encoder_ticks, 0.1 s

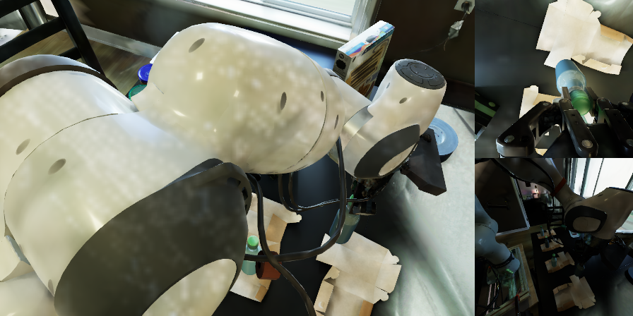R joints -9 7 -28 -128 3 132 -134, 425 -317 262, -4 1 -100, -99 -11 3, 26. Camera 0 -175 955, 56 14 -81, 24 -97 0
1947,2131,1731,596,2085,3553,526,26

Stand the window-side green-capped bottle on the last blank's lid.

1912,2059,1683,449,2052,3658,588,0
